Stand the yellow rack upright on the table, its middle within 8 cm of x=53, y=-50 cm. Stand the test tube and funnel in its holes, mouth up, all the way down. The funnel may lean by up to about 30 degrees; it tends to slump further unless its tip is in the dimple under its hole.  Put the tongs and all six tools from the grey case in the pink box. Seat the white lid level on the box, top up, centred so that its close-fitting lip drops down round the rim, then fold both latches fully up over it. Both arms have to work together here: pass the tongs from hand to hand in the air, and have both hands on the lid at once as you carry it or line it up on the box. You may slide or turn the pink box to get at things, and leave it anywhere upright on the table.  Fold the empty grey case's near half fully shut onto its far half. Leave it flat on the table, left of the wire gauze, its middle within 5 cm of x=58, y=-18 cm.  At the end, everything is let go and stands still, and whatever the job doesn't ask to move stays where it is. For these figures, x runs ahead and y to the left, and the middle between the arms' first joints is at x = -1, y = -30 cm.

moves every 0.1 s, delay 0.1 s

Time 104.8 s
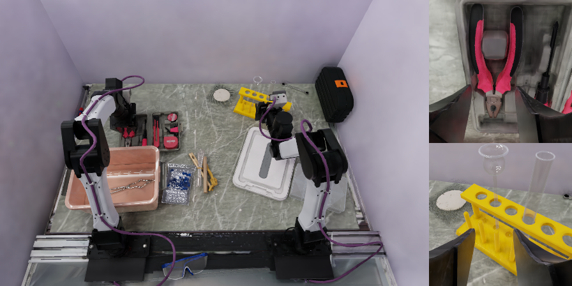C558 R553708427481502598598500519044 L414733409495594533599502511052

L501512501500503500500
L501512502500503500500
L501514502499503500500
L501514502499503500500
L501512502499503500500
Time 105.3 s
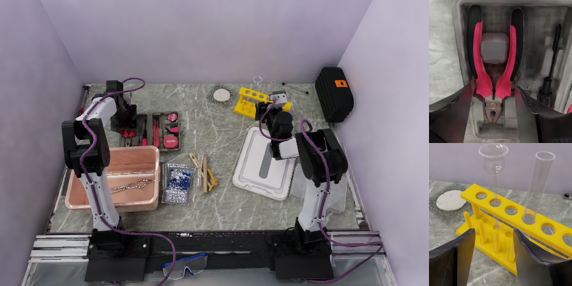C558 R553708427481502598598500519044 L414736409495594534599502511052

L501509501499503500500
L501506501499503500500
L501506500499503500500
L501506500
L501505500
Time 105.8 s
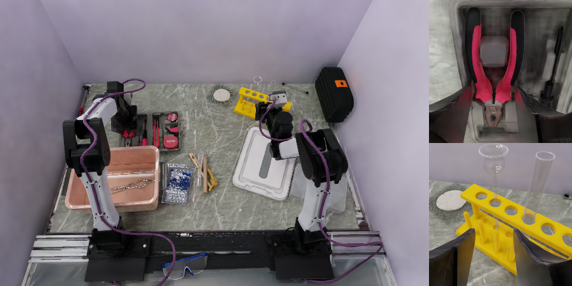C558 R553708427481502598598500519044 L414737409495594534600502510051

L502505500
L501505500
L501505500
L501505500
L502505500
L501505500
L501505500
L501505500
L501505500499500499460
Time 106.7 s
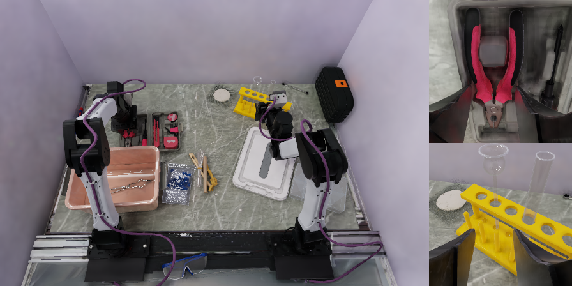C558 R553708427481502598598500519044 L414737409495594534600502508051

L501505500499500499460
L502504500499500499460
L501504500499500499460
L501504500499499499460
L502495500
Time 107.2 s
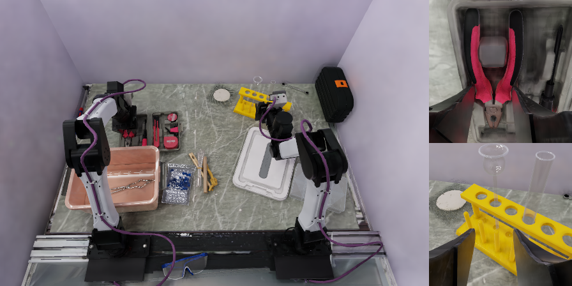C558 R553708427481502598598500519044 L414737409495594534600502508045

L503486500
L503477499
L503467499
L503457499
L502447501
L502452502503500499490
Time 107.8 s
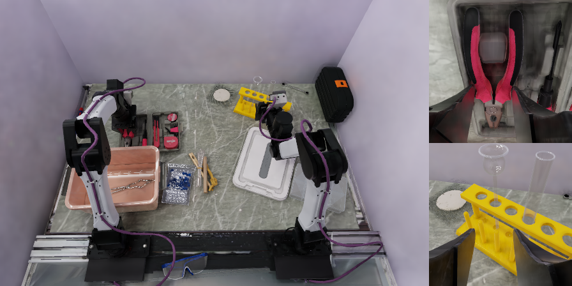C558 R553708427481502598598500519044 L414735409496595530600502507045

L502460502504500500490
L502469500504500500490
L501470500504499500490
L501470502505499500490
L501470503505499501490
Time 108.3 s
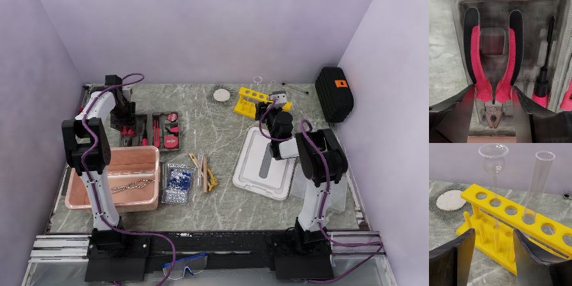C558 R553708427481502598598500519044 L414731408497596528600501507045

L500470504506499501490
L500471506507499501490
L500475506506499501490
L500485505504500501490
L501497503
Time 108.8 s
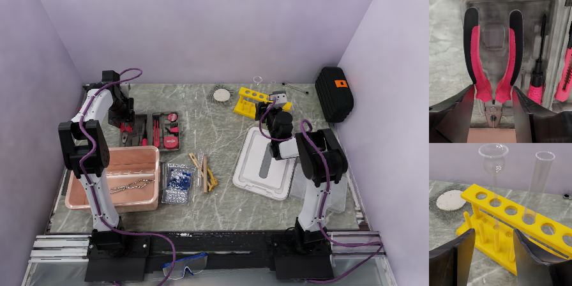C558 R553708427481502598598500519044 L414723409496594533600501507045

L501507499
L500510497
L499510498
L499509498
L499509498
L499509498
L499509498
L499509498
L499508498
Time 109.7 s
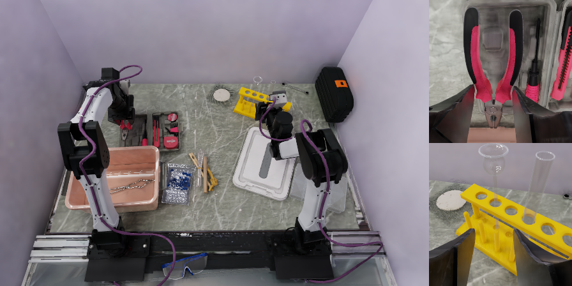C558 R553708427481502598598500519044 L415722410496594535600501507045

L500507498
L500505498
L499502499
hold
hold
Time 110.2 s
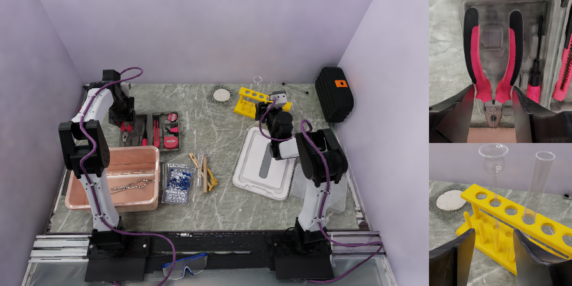C558 R553708427481502598598500519044 L415724409497595532600501507045

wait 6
L500489494501492500490
L500478487502484501490
L500467480503477501490
L500456475504474502490
L502445473505472502490
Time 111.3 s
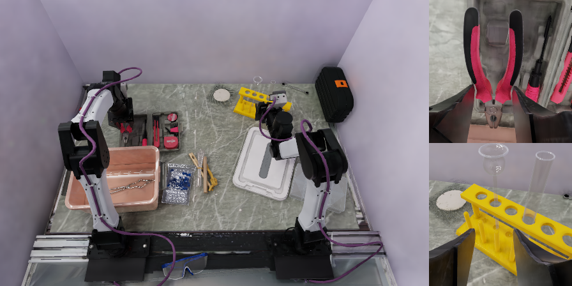C558 R553708427481502598598500519044 L414724407493595531599502517045

L503443472505472503490
L503449469503471502490
L502454466502471502490
L501456464503470502490
L500454463504470503490
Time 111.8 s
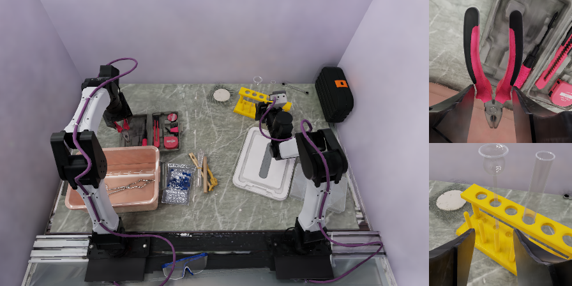C558 R553708427481502598598500519044 L415709399480593529586503550045

L501455460505470504490
L501460456505470504490
L502468451505470503490
L501477445504470503490
L501485440503470503490
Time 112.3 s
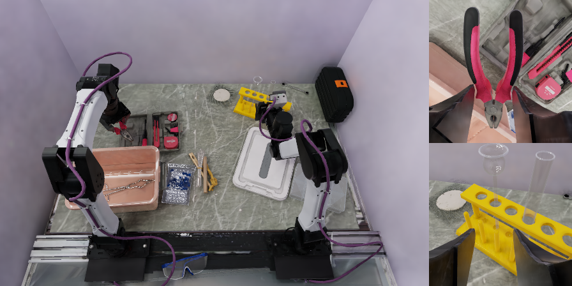C558 R553708427481502598598500519044 L417697387469591527565499576045

L501489440503471503490
L500492453503478503490
L500494453503478504490
L499495452503477504490
L499497456502481504490
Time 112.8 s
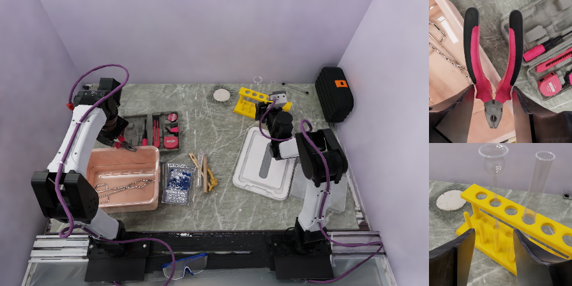C558 R553708427481502598598500519044 L419695371463590522541495591045

L499501453502480504490
L497505452502479505490
L497508455500481505490
L496519462498484505490
L494528472497488505490
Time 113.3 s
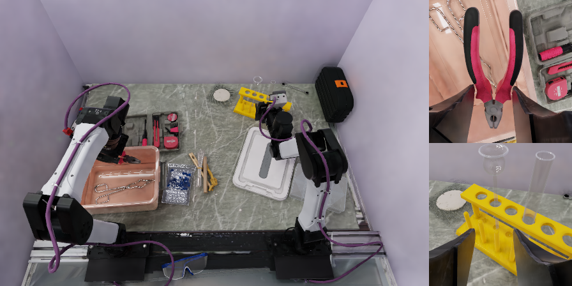C558 R553708427481502598598500519044 L422697357459590517520491598045

L493533478496491505490
L493537487496494505490
L493536495498497505490
L493534498498498504490
L493538498497499504490
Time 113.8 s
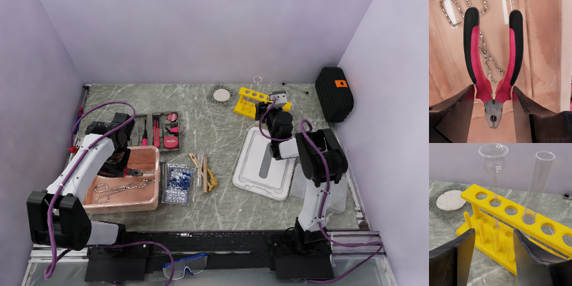C558 R553708427481502598598500519044 L421711351457590508511496599045

L493538499496500504490
L494538498496500504490
L494533498497500504490
L494527498498500504490
L494522497498500504490
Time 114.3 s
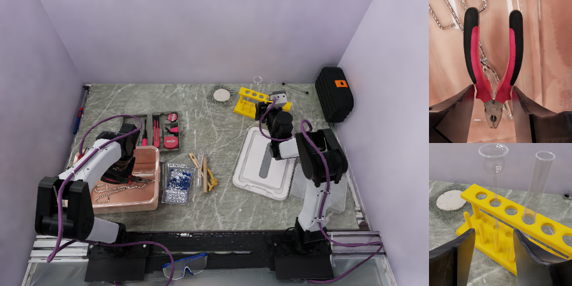C558 R553708427481502598598500519044 L422726351457590505510499599045

L493517496498500504490
L493514495497500504490
L493511493497500504490
L493511492496500504490
L493511491496500504490
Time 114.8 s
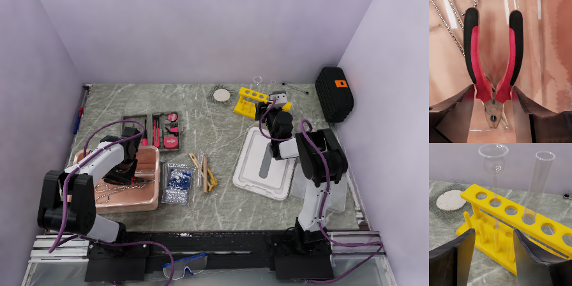C558 R553708427481502598598500519044 L422732353457590507510497599045

L492511490496500504490
L492511490496500504490
L492508490496500504490
L492506490495500504490
L492503489495500504490
